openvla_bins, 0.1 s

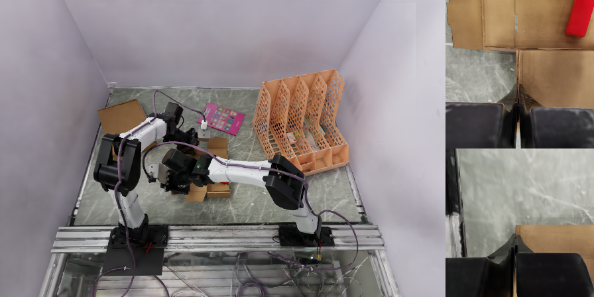R -182 161 911, -65 43 63, -5 -85 53, 1. L -116 17 1006, 65 39 66, 3 85 -53, 1. Camera 943, 4 -52 -85

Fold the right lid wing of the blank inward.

128 128 128 128 128 128 0 128 128 128 128 128 128 0
